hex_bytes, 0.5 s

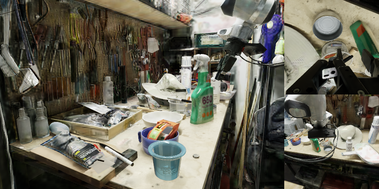R 329 91 799, -41 91 -2, -13 -8 -99, 40. Camera 257, -1 19 98, 100 3 0

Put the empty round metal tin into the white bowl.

7B5597B148148027F38B9
